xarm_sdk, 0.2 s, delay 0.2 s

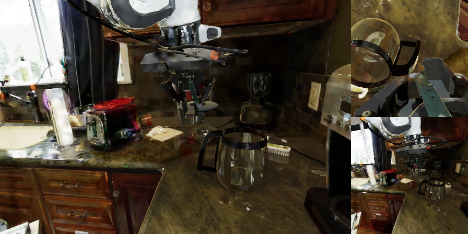R -11 -533 247, 17 -23 -96, 79 61 -1, 27. Camera -407 -235 371, 82 -51 -28, -54 -84 -6
arm.set_servo_cartesian([-11.4, -532.7, 246.5, -179.7, 16.3, 127.8])
arm.set_gripper_position(264)

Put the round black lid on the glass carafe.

arm.set_servo_cartesian([-90.6, -589.4, 236.2, -179.9, 15.7, 127.7])
arm.set_gripper_position(2)
